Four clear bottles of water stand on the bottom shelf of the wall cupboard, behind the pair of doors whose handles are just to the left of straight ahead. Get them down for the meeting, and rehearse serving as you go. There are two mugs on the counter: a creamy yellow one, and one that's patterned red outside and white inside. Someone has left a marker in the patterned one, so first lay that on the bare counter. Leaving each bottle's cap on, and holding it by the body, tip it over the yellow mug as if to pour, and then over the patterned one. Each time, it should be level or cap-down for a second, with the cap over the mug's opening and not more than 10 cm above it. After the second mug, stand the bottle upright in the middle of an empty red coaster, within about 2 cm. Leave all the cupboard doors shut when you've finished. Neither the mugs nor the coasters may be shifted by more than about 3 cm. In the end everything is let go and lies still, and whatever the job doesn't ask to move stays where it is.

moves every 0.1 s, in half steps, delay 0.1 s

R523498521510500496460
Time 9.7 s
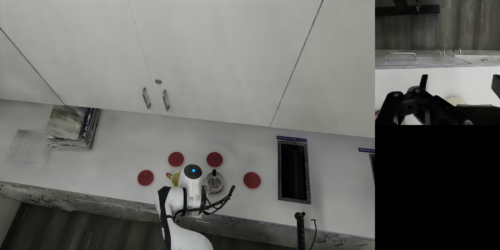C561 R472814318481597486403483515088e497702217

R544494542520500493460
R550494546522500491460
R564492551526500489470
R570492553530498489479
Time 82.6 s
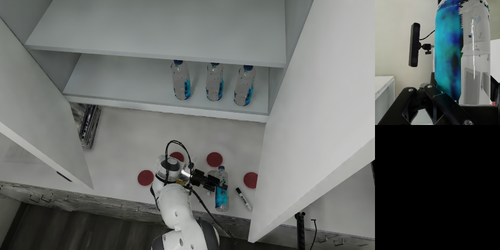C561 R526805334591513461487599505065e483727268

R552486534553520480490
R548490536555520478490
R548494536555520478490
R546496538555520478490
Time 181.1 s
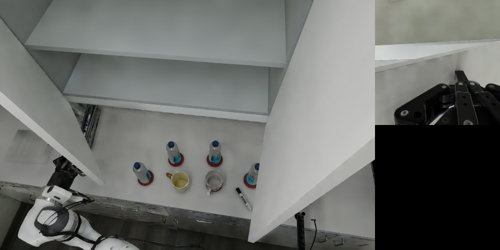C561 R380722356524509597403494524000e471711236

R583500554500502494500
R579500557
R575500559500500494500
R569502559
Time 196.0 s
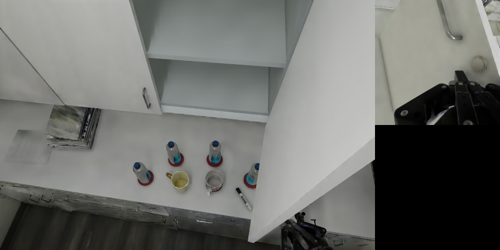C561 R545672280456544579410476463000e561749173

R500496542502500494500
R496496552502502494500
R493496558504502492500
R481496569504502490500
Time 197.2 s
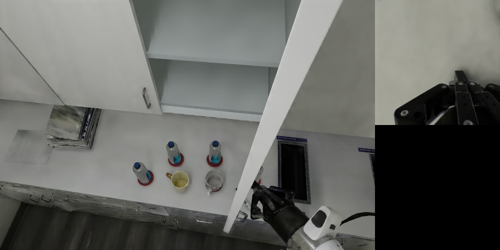C561 R531672302457544579410486459000e561741181

R462500596503504488500
R460500598503504488500
R457502602503504488500
R455502604506506490500
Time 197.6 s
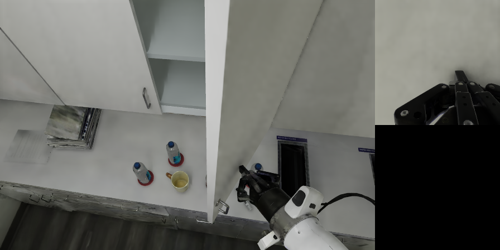C561 R524673313459545579409489459000e560737185

R459502602506506490500
R459504602504506492500
R459504602504506492500
R460502600504506492500
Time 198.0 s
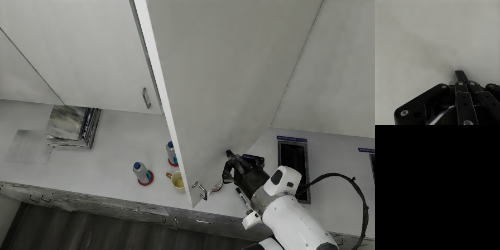C561 R516674325460544580409493459000e558732191

R461504602504506494500
R461502604504506494500
R465502602504506496500
R467500606504508496500
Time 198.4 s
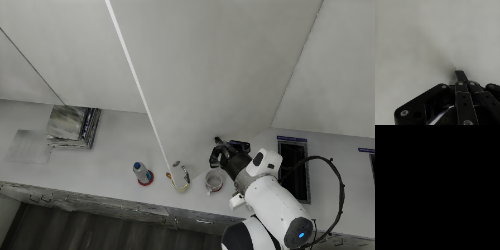C561 R508676337461544581409495458000e555727197

R469500608504508496500
R471498605504508496500
R475498609504510496500
R479498611504510496500
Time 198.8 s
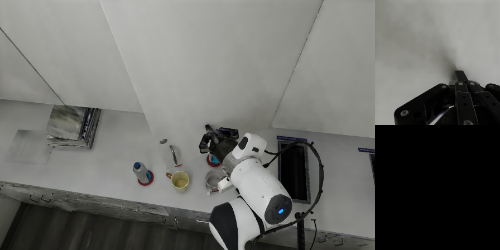C561 R502679350461543581409496458000e552722204

R484496601504510496500
R489496605504510498500
R493496606506508498500
R500492586506508498500
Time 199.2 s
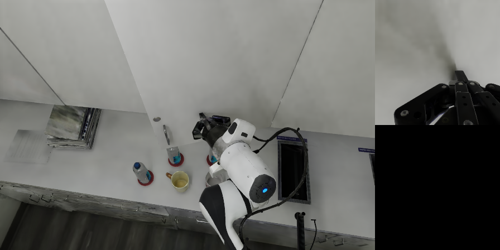C561 R498681362462542583408497460000e548719212

R502492584506508498500
R503490578506506498500
R507486564504506498500
R507486562504506498500
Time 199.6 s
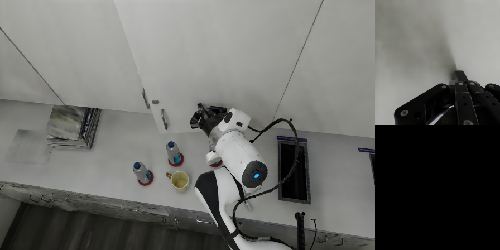C561 R497683373464541584408497462000e544717219

R508484556504506496500
R508484552506504496500
R508482542506504496500
R510482538506504498500
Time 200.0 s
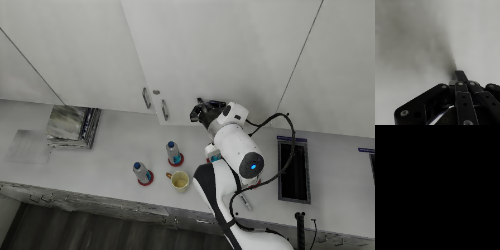C561 R497684379465540584407497463000e542716223

R510482534504504498500
R510482534504504498500
R509482532504504496500
R509484532504504496500
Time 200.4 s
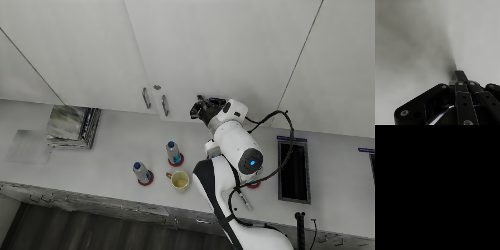C561 R497685382465540585407497463000e541716225

R509484532504504496500
R509482528504504498500
R509480522504504498500
R509478516504504496500
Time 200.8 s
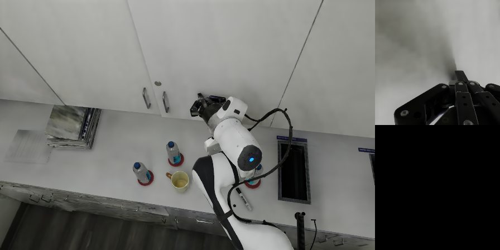C561 R497686385465539585407497463000e540716227

R509478514504504496500
R507478512504504496500
R509478512504504496500
R507480512
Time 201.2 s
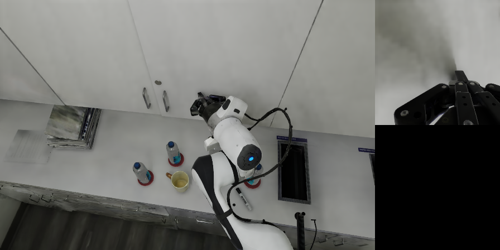C561 R497685385466539585407497464000e540715228

R504486508
R504492506
R504498506
R506500506
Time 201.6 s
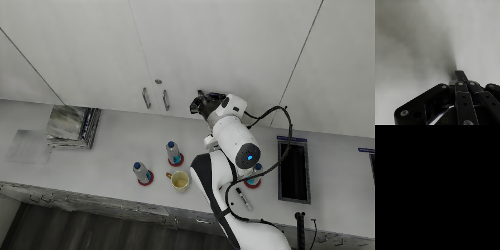C561 R497683386467539586406499465000e538714228

R506502506
R506502506
R506502506
R506502506
R506502506
R506502506
R506502506
R503502476
R498502446
R497502440
R490508416500500502540
R484516403498500502540
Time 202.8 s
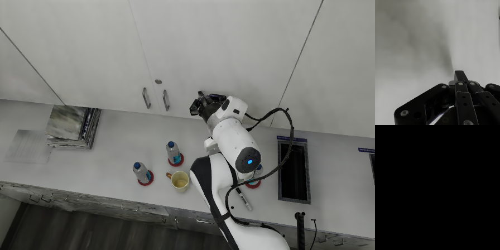C561 R497681382468538587406501465001e538714225

R479518395498498504540
R484518409498498504540
R486518415498498504540
R488518420498498504540
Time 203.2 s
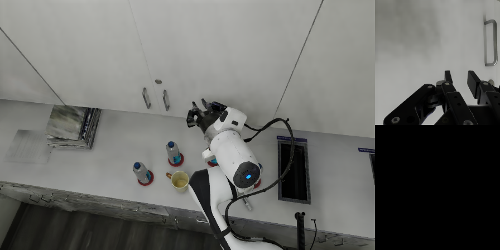C561 R496680373468538587406500465033e540713216

R487518423500500502540
R489516426500500502540
R489516432500500502534
R489514438500500502525
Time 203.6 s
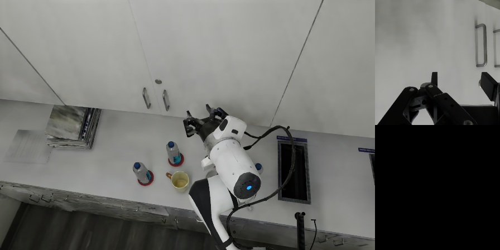C561 R495681367467538586406500465068e541714211

R491514442498500502516
R492514444498500502507
R492514444
R494514444
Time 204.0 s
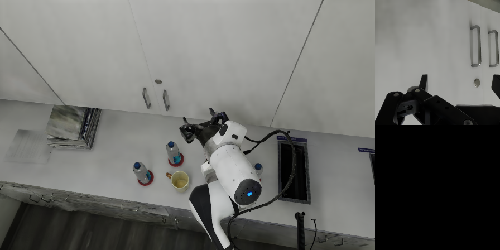C561 R494681363466538586407499464088e543715208

R494514450
R496514456
R496514460
R496514462
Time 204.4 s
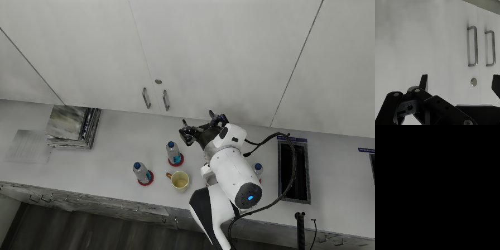C561 R494681361466537586407498464088e543716207

R496514462
R496514466
R499512476
R499510488
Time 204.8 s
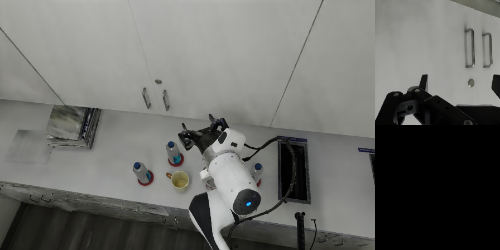C561 R493682358467538586407499465088e545717204

R500506498
R498502504
R498500506
R498498506
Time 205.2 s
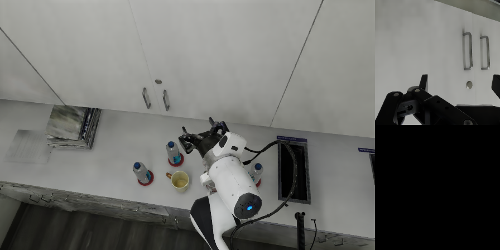C561 R493683356466538586407498464088e546718203

R498496506
R498496506
R498496506
R500496506
R500496506
R502494504
R502494504
R502494504
